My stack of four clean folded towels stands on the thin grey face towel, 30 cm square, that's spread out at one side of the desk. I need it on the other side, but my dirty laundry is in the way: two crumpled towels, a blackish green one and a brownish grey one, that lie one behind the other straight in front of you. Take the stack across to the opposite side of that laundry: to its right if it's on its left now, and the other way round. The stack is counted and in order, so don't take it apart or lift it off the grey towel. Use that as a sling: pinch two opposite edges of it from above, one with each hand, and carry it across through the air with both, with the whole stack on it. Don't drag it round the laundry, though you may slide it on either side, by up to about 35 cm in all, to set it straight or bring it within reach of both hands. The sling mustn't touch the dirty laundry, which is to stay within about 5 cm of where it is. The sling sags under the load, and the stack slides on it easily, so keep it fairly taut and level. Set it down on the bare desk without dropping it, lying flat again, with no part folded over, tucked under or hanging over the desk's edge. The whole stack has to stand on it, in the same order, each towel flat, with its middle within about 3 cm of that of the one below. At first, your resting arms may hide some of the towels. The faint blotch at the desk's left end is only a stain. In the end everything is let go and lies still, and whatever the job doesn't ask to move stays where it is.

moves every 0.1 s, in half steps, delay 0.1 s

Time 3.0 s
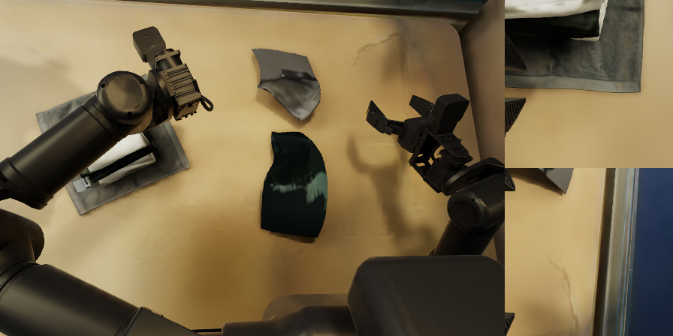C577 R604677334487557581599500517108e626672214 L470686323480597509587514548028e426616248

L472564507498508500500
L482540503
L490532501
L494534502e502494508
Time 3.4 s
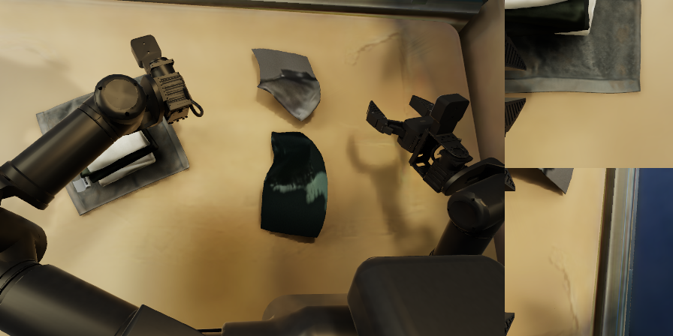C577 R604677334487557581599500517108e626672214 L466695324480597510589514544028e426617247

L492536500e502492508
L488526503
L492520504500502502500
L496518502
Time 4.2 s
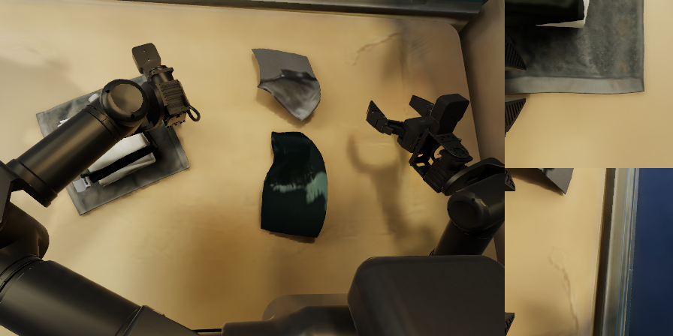C577 R604677334487557581599500517108e626672214 L464704325480597510589514543028e427617249

L498510498e500492504
L500504498e500490504
hold
hold
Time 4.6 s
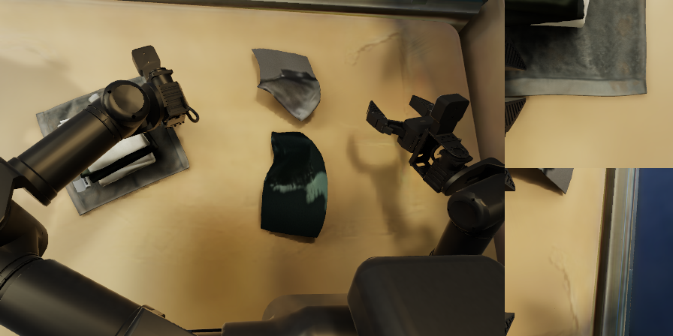C577 R604677334487557581599500517108e626672214 L463706325479597510589515543028e427617249

hold
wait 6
L498508498500502498500
L498518498500504498500
L492522496
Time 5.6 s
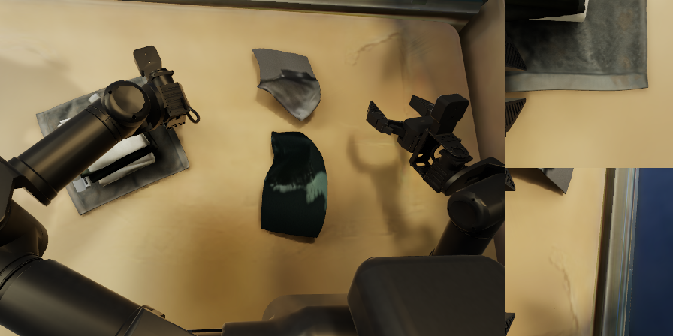C577 R604677334487557581599500517108e626672214 L464706325481598511590513542028e427617249

L492520496
L494512498498500502472
L494506500498500502472
L498502500500500500480
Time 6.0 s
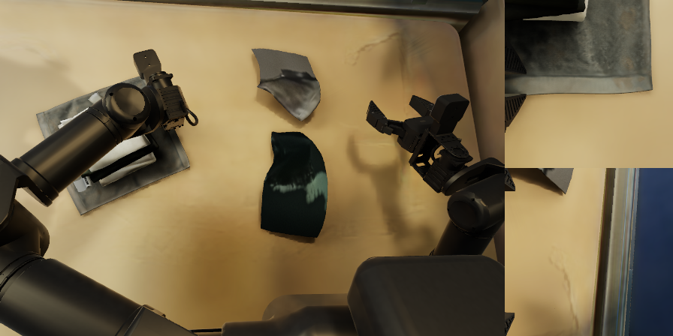C577 R604677334487557581599500517108e626672214 L463709325480598510590514541015e428617250

L494506496498500500491
L494506496498500500491
L494504496500500502491
L514500491
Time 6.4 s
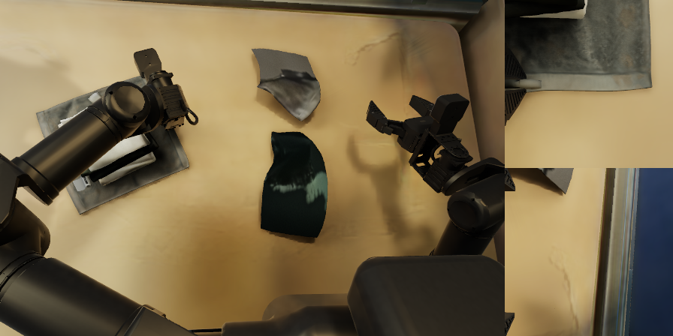C577 R604677334487557581599500517108e626672214 L464709326481598510590513541009e428618250

L533494486
L561494483498508498492
L577494484498514498492
L554494491500510498492
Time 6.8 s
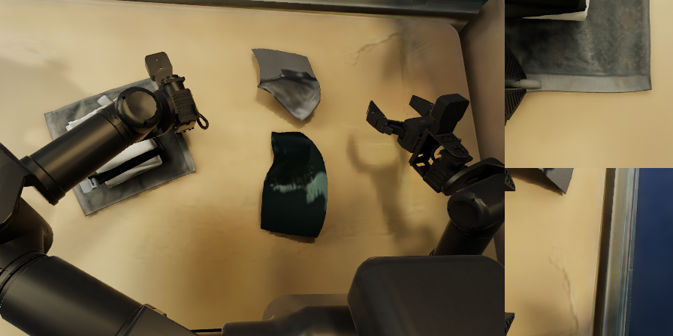C577 R604677334487557581599500517108e626672214 L469708323480597510591515540009e428618251

L554496491502512498492
L563498489502516500492
L563498487500516498492
L561498487500516498492
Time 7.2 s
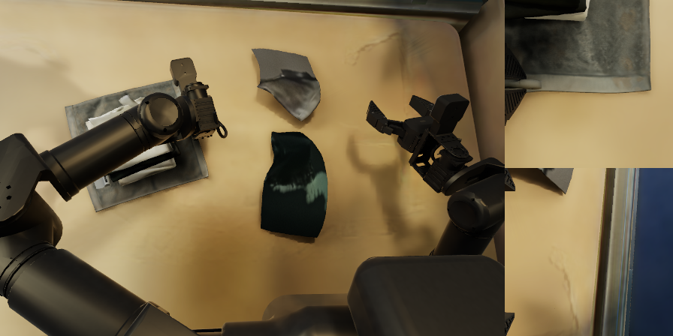C577 R604677334487557581599500517108e626672214 L482708321481597512594514530009e431619254

L563498489500518500492e519494525
L563498489500516498492e519492527
L550496491502512498492
L542496492502512500492
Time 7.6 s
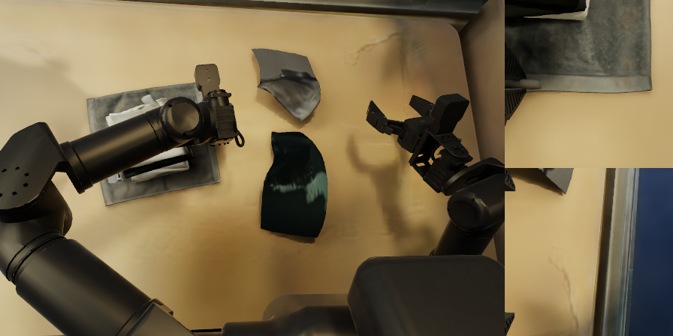C577 R604677334487557581599500517108e626672214 L493708318483598514597514521009e435619258

L540496492500512500492
L532498496500508500492
L524498497500506498492
L522496497e509484514
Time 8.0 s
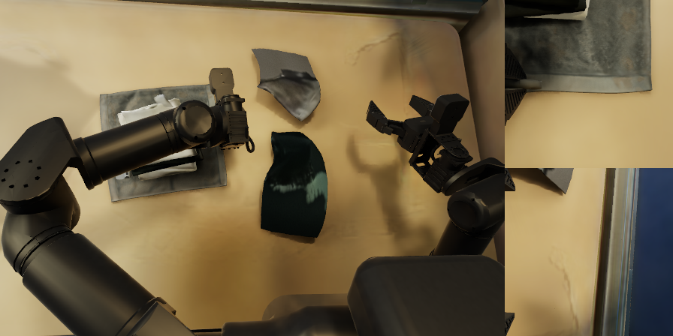C577 R604677334487557581599500517108e626672214 L499708317483597515598515515009e437620261

L520496497502506500492e509482514
L522496497502506500492
L520498499500506498492
L520496499
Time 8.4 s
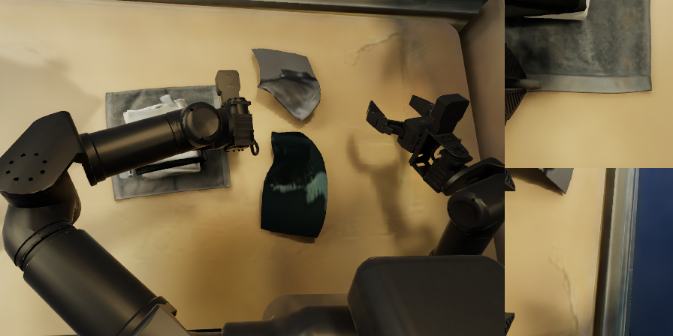C577 R604677334487557581599500517108e626672214 L502708316484597515598514512009e439618263

L514496499
L508496502e504486508
L506498502e504486508
L504496502
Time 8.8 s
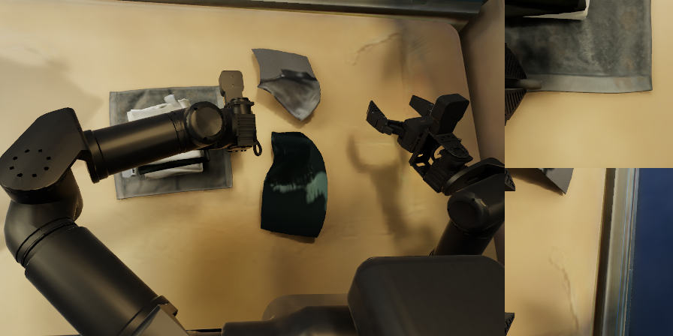C577 R604677334487557581599500517108e626672214 L503708315484598515598514511009e439617264

L504496502
L504496502
L504496500
L504498500
hold
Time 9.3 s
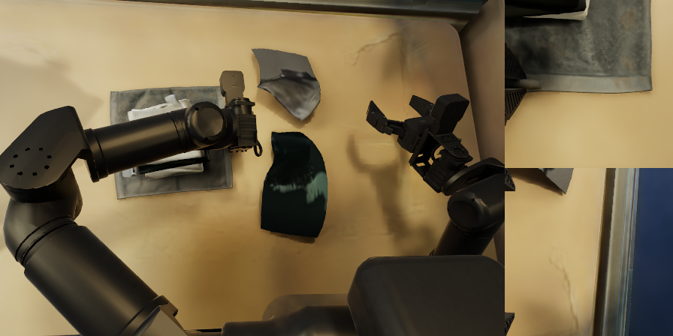C577 R604677334487557581599500517108e625672214 L504708315485598515598514510009e440616264

hold
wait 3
R472496493490500503487 L500500500500502500520
R443490485480498505487 L500500500500502500520
R440474495486498509489 L498500500500500502516
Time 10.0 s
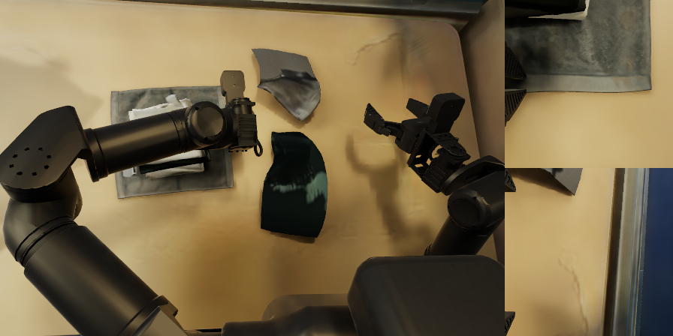C577 R601678333486561578599501517104e623672217 L504708316485598516599513510016e440616264

R453484490480500505481e534476578 L498470500500500502507
R443482485476500505485e515476587 L500440500
R437480483476498507489e520474581 L502430506e490456499
R431482482474496507483e534466574 L500430506e490454499
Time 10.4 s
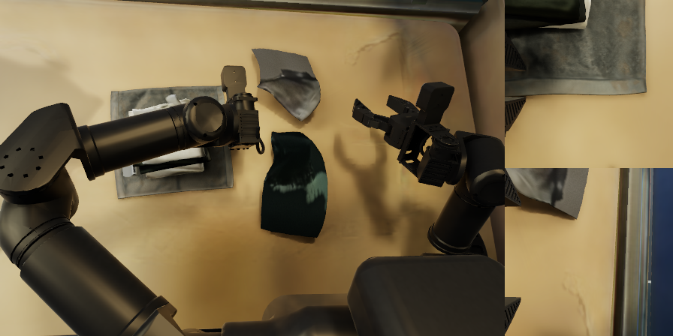C577 R593676331484567573598505517087e625670227 L504703315484598515598515510027e439614264

R431488482472496505486e542462570 L496428502
R441494487478496503489 L496434502
R443494489484498503485 L488434503502500498500
R441494487484498503488 L478430501e477456477
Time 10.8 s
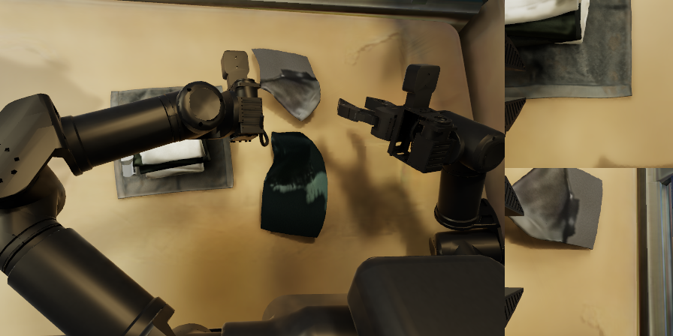C577 R579673328479577560598514516071e632664240 L504689315484598515598514510027e437607264

R447496487484496501491e549444552 L476436503502500498500e479454477
R449496487484498501488e535446552 L460450502504502496500
R443496487484498503490 L444460497502502494500
R447498487488498503493 L444468495500500494500
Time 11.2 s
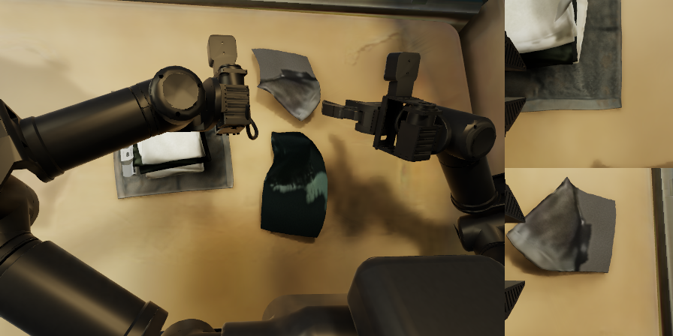C577 R566672324475584549597520515056e640653251 L497676315487598516599511509027e432599257

R447498489488498503490e498462544 L442478499502500494500
R441498485486498503492e493460548 L432488500502498492500
R447498489488498501494 L432494500502498494500
R443500487488498501492 L434496499502500494500
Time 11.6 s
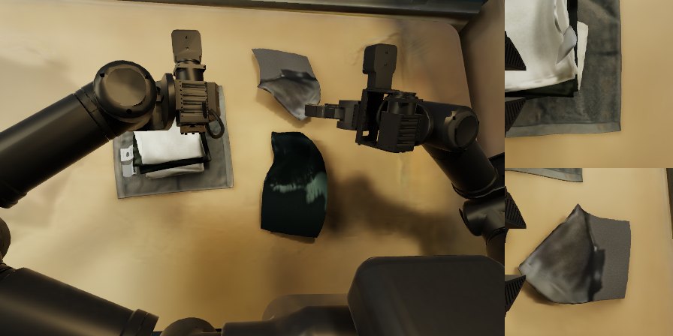C577 R555671321473587540596524513046e639646260 L485673314492598516599507509027e424599247

R439500487488498503494e472476538 L430496498502500492500
R445500489490498503495 L430496500502498494500
R443502487490498503494 L432496500502498494500
R439504483488498503495e467480530 L430498498502500492500
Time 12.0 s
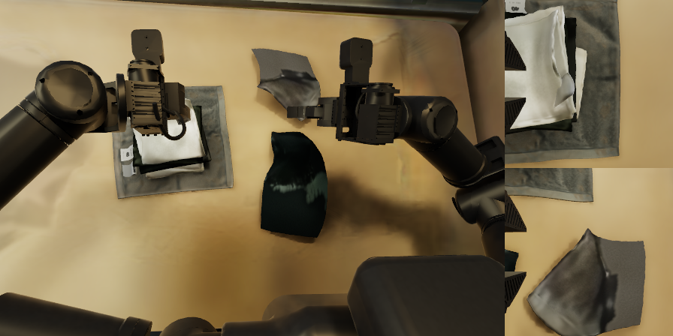C577 R545672319471590534596526512040e634643266 L473673313496599517600502508027e420601238

R443502485488498503500e473474529 L430498500502498494500
R445502489490500503500 L430498500502498494500
R439504487490500503500 L430496498502498494500
R443506485490498503500e467476526 L430496498502498494500
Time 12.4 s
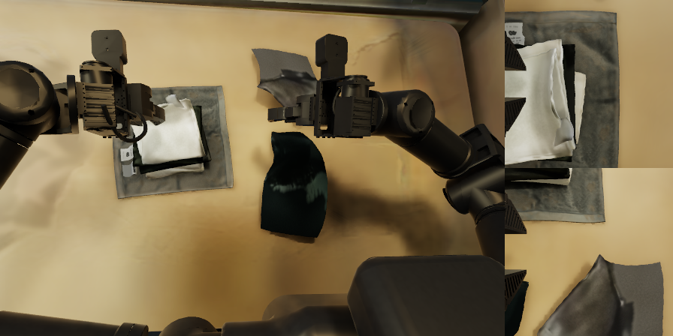C577 R532673316469592525595530510036e626640271 L458673312502598517600496508027e417602230

R445510487490498503494e475470525 L432498498502500494500
R448516493492500500494 L426502498500498492500
R447518489492498502495 L432502498500498494500
R452530493492498502500e473482515 L436516497502498494500
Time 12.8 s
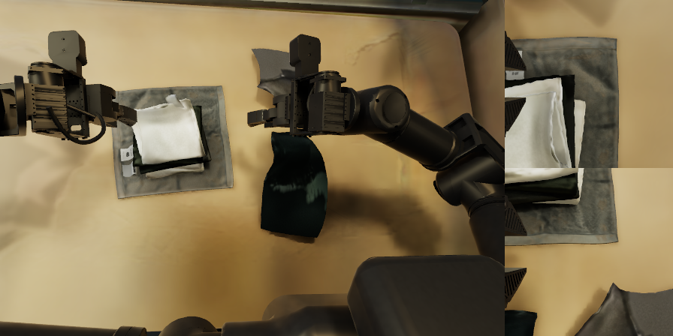C577 R521675313467592519594532509032e619637275 L445673311507598518599492507027e416602227

R456542498494500500500e477476517 L438528495502498494500
R466540502496500498500 L441532491500498496500
R470546502 L461546490
R476552505 L474558491500500496500
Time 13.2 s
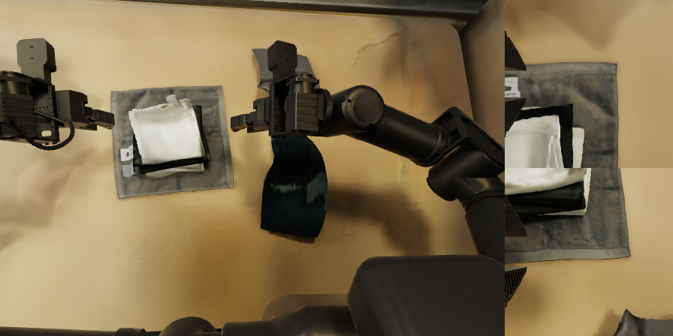C577 R513681312466593515594534508031e614635277 L434678311510598519599488507027e416603225

R480554501e488492505 L481560487
R488534499e497482510 L489536491
R496524504 L498530492
R494524506 L500532494
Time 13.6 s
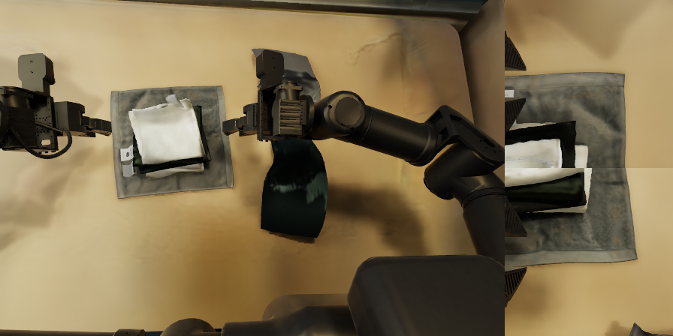C577 R508691313465593514594534508031e611634278 L430688310512597519599486507027e415604224

R492526504 L499536490
R492524500 L500528492
R494520500 L500522494
R496516500 L500520494
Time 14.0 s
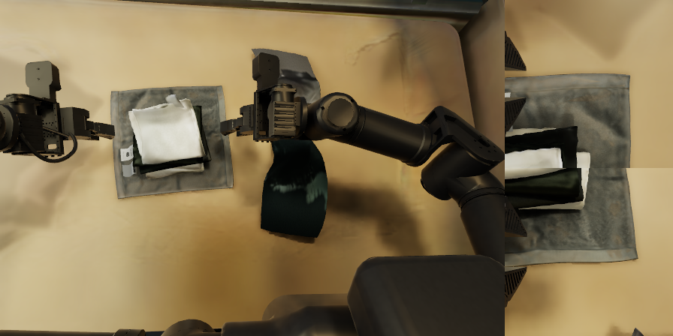C577 R507695314466593514594534507031e609634278 L430694309512597519599486507027e415605223

R496514500e498492504 L500518494
R496514500e498490504 L502518494
R498512502 L500518496
R498510502 L500514496
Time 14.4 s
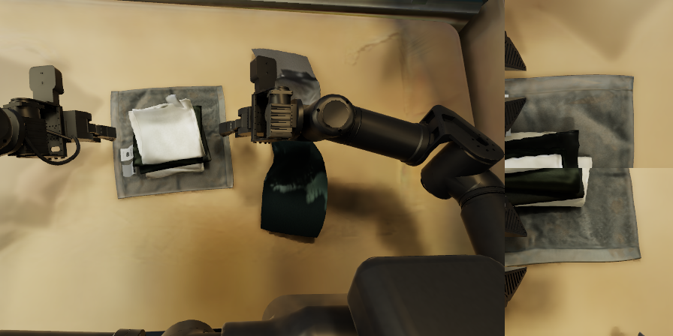C577 R506698314466593514594534508031e609634278 L430696309512597519599486507027e415606223

R498506500 L500508496
L500504498
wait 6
R492526500500498500500 L508528504500498500500
R486552499 L516554507500494500500
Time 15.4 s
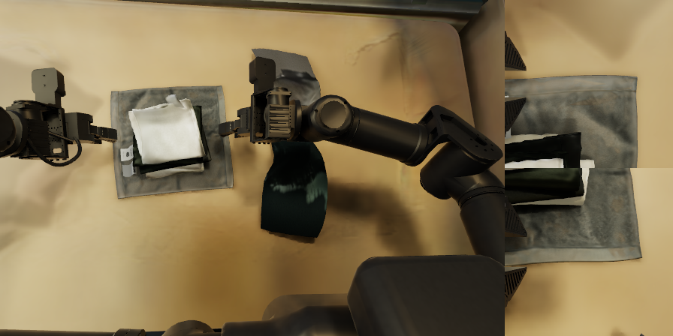C577 R506700314465593514594534508031e608634278 L430699309512597519599486508027e416606224

R490552497 L514552499
R492536498 L508538498
R492522502 L502524502
R494516502 L500518502
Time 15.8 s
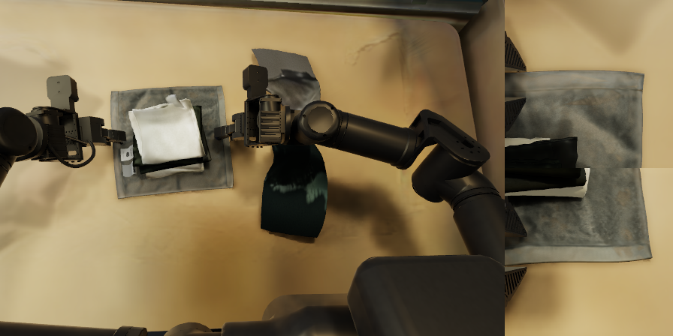C577 R503708315465593514594534508031e605636277 L433708310512597519599486510027e416607226

R498510500498498500470 L498510502498500500472
R504510500498498500470 L498504500500500500472
R500500500500500500478 L500500500500500500481
R500500500500500500492 L500500500500500500492
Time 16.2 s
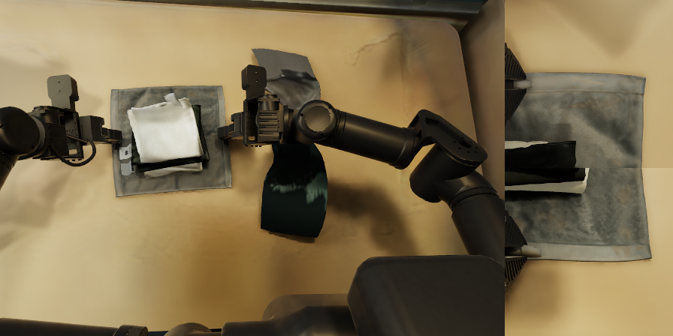C577 R503709315465593514594534509009e604636277 L432709311511597520599487510009e416607227

R502502498500500500492 L500500500500500500492
R500500500500500500492 L500500498500500500492
hold
R498490500500504500492 L504490500498506498492
R496482500498508500492 L506480500496512498492
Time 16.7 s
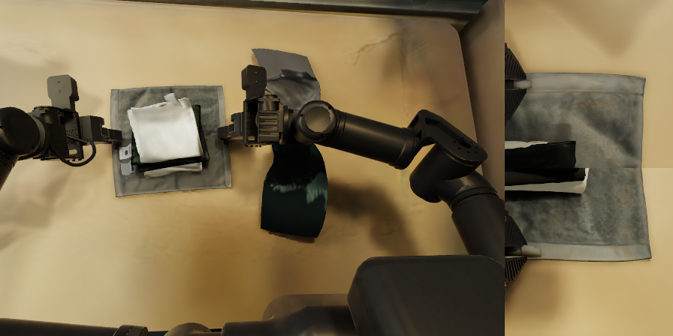C577 R503709315466593514594533508009e604636277 L432708311511597520599487509009e416607227

R492462500 L508462500498508500492
R490446505 L510452497
R492434508 L508442498
R496432508 L502438500
